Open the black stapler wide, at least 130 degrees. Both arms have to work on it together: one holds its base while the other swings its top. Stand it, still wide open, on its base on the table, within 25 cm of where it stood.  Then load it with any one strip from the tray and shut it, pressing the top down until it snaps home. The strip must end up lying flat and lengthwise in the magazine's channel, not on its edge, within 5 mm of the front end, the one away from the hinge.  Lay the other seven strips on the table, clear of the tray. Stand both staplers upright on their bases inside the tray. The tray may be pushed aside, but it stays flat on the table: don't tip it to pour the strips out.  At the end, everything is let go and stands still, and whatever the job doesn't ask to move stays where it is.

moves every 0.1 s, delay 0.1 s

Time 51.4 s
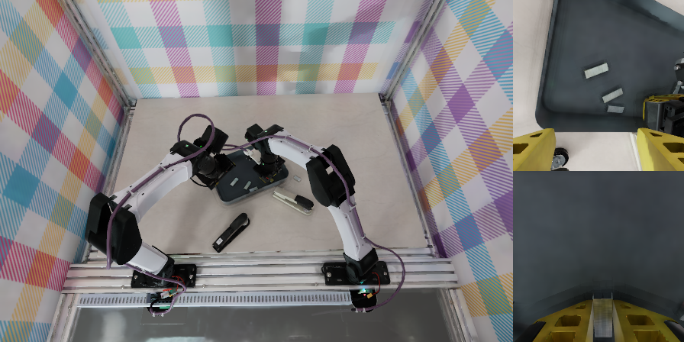C560 R508734381501600496572502570011 L469703366522593528570465562055

R500485500 L506508504495498500500
R500468500 L512514508488495499500
R500452500 L517519509483493497500
R509436504500503500490 L520523506475490496500
R520429504499507499490 L518526501469487495500
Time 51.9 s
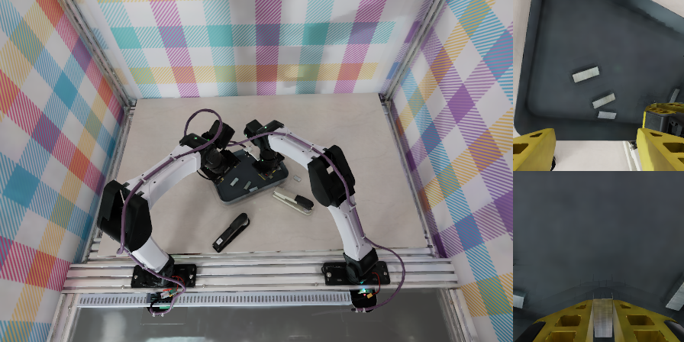C560 R506726384499600498572502570011 L474708372523595520568470567055

R543444512497512498490 L516525498467486496500
R564461521496516498490 L514525493467487496500
R574483524496518497490 L511522488470489497500
R571493524497516498490 L509519486472490498500
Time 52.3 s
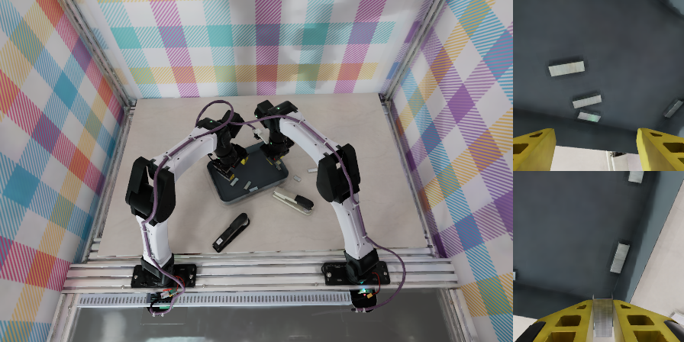C560 R518716391499600498580502560011 L480714377526596502560482578055

R545509515498510499490 L506515485477492499500
R525526505499505500490 L504512486481493500500
R507535499 L500509484484494501500
R499535501 L497507485487495501500
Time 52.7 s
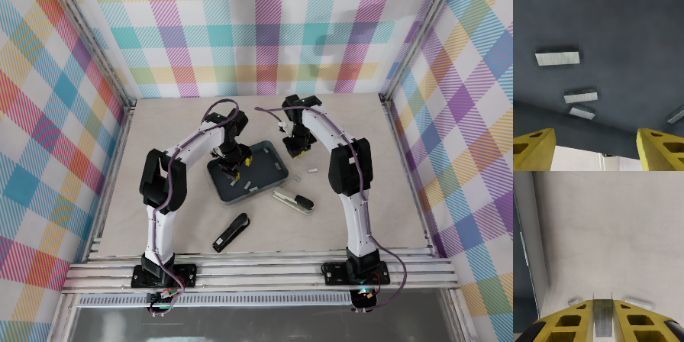C560 R535723396501600493589502546011 L484718378529595490555492583055

R496522509505498502490 L496506485489496501500
R496518510505498502490 L495506486490497502500
R497512508504498502490 L495506486490497502500
R498510505503498501490 L494506486490497502500
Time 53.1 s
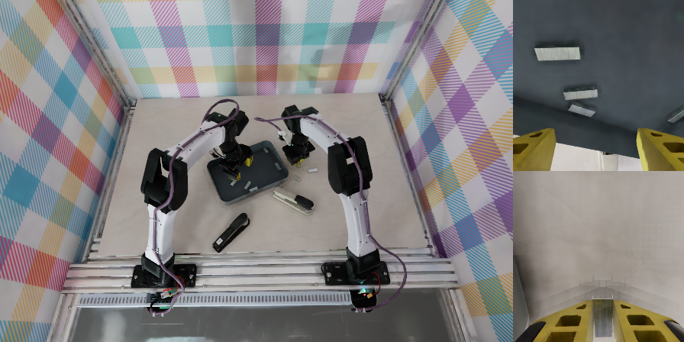C560 R535733397501600494589502546011 L484718377530595488554494584055

R498504503 L495505488491497502500
R498500503 L496504492494498502500
R499497502 L498501495496499501500
R499497501 L500499498
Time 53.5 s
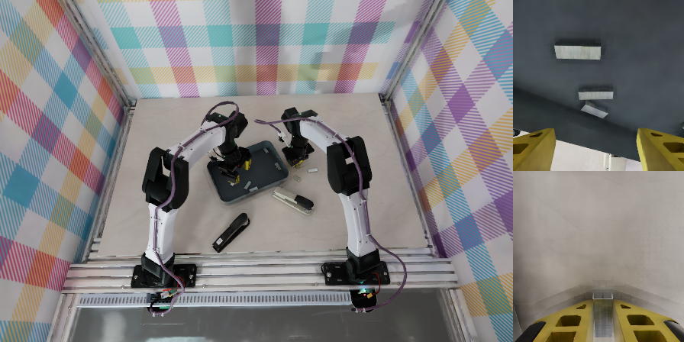C560 R535735397501600495589502546011 L483720374528594482552501585055

R499497501
R499497501
R499497501
R499497501
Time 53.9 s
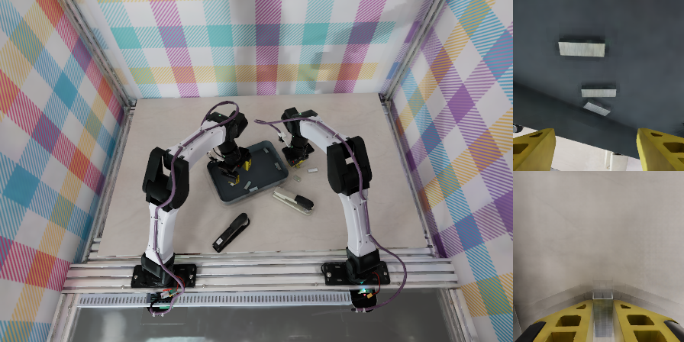C560 R535735397501600495588502547011 L483720374529594481552502586055

R499497501
R499497501
R499497501
R499497501
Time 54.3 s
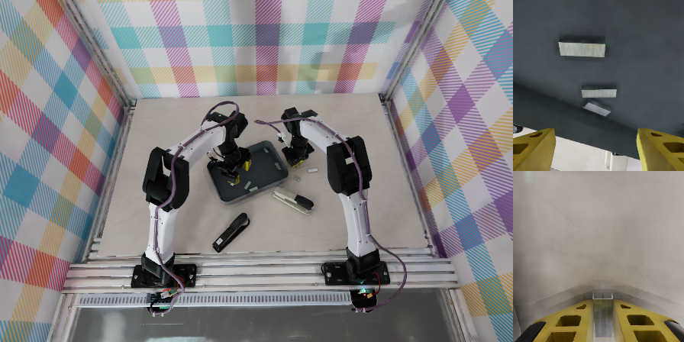C560 R535735397501600495588502548011 L483720374528594481552502586055

R499497501
R499497501501500500514 L502508500501499500500
R499497501501500500513 L503516498501498500500
R499488501500500500510 L506526497501497500500
R500479500 L509534496501496500500
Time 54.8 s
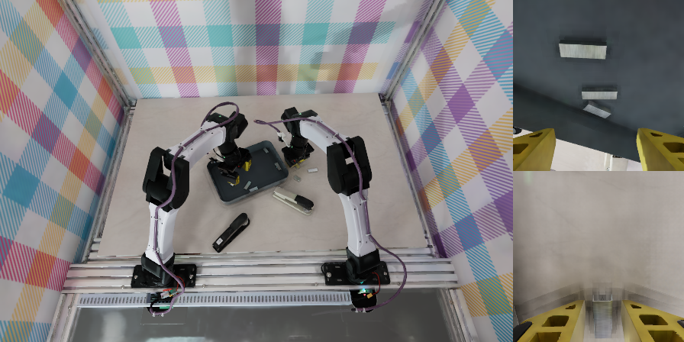C560 R535735397500600496588502548023 L482722373528594480551503586055

R500466499 L510530499502496499500
R501457497 L512526500503498498500
R502459493 L511520501504499498500
R503464491 L510516501503500498500
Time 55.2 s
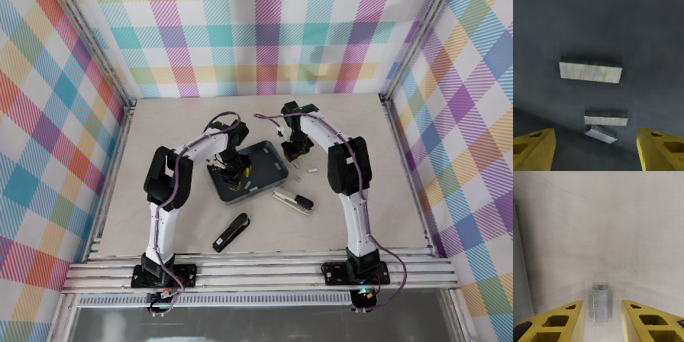C560 R534728400499600498588501548023 L483729372528594481547504588055

R504475488497500499500 L509513501503500499500
R504482489497500499500 L509513499
R504485490 L508513498
R503485491 L507514497
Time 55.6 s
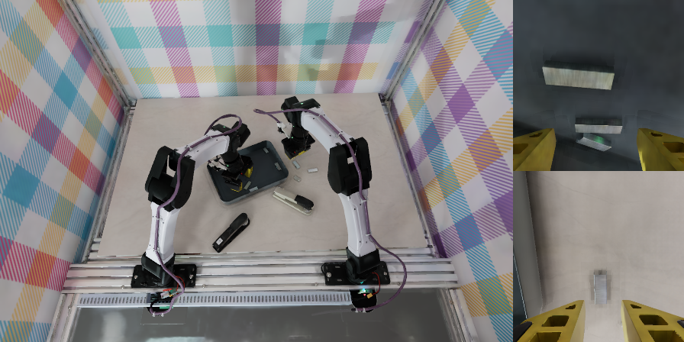C560 R534724399500600497588502548023 L484731372529594482546502589055

R503485493 L505513497
R503485493 L504511497
R502485495 L504509497
R501486498 L504507498
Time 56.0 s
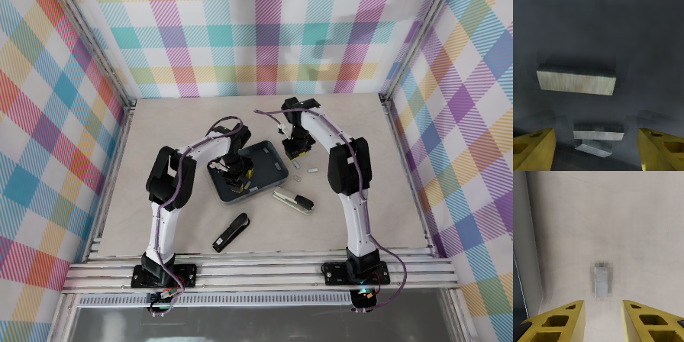C560 R535723398501600495588502548023 L485733372529594482546502589055

R500489500 L504507498
R500495501 L503506498
L502503500
R500503501 L501502501
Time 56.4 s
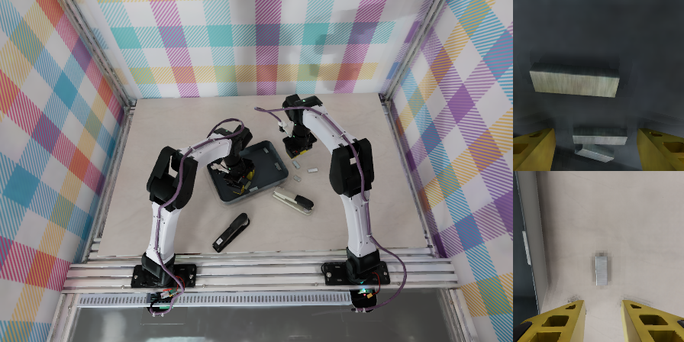C560 R535719397500600496588502548023 L486734371529594483547502588055

R500503501
R500503501
R500503501
R500503501
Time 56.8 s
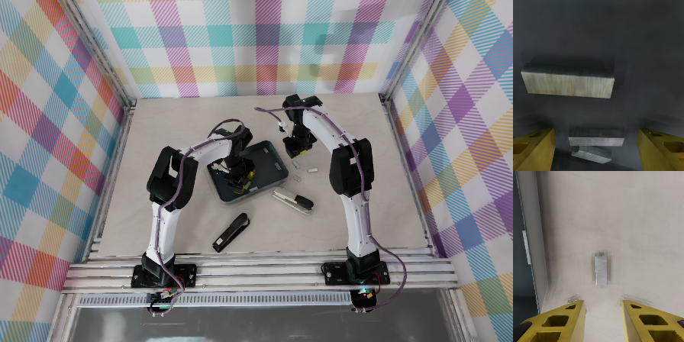C560 R535719397500600496588502548023 L486734372530594483547501588055

R500502501
R500502501
R500502501
R500502501
R500502501 L499500499499500500472
R500502501 L499500499499500500472
R500502501 L499500499499500500486
R500503500 L499500499500500500494
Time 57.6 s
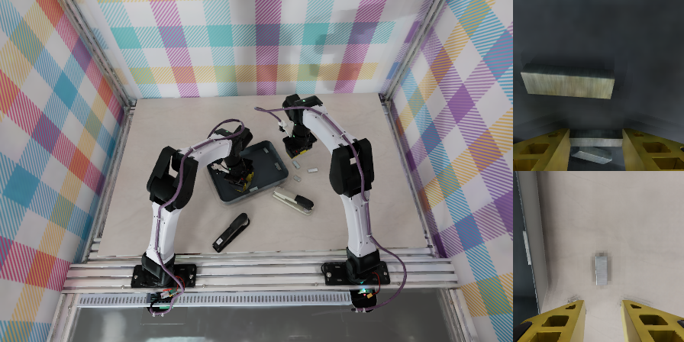C560 R535719398500600496588502548023 L486735372530594483547501588034

R500503500 L499500499500500500494
R500503500 L499500499500500500494
R500503500 L497492500500500500504
R500503500 L495484502
R500503500 L490466504
R500503500 L487449506
R500503500 L472439501501496499500
R500503500 L457436493502491499500
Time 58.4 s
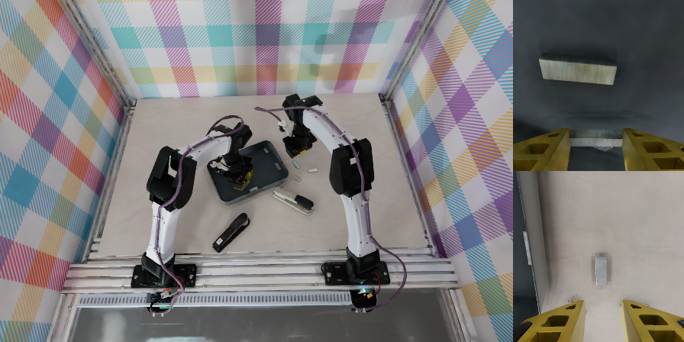C560 R535719398500600496588502548023 L485730372529594482546503589034

R500503500 L437449477501486500500
R500503500 L427464468501484500500
R500502500 L425481464500483500500
R500502500 L428489469501483500500
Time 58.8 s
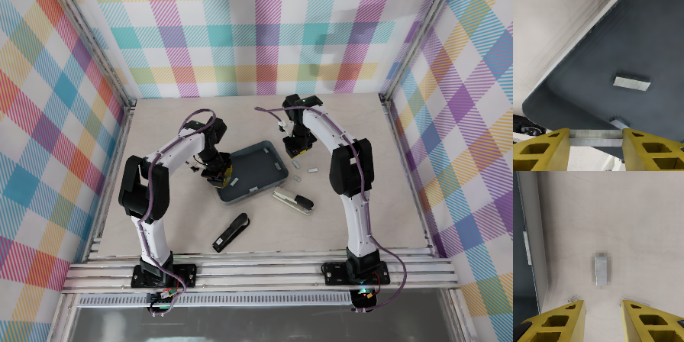C560 R535719398500600496588502548023 L465718366531594486532503595034

R500502500 L442502479504486499500
R500502500 L455513487506490499500
R500502500 L476524498508496498500
R500502500 L490529507509500498500
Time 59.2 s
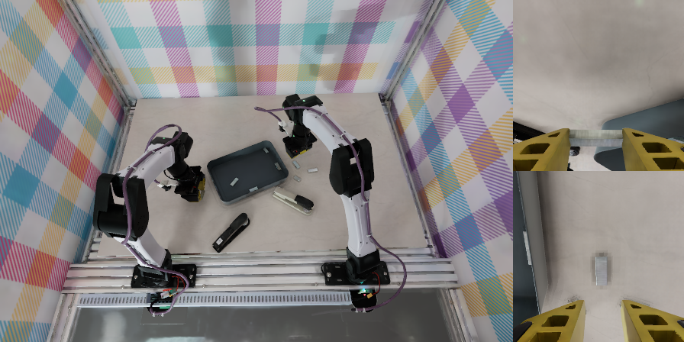C560 R535719398500600496588502548023 L446723354532594486514510599034

R500502500 L498524514511502498500
L500521517510502498500
L500516516508501499500
L500512514507501499500
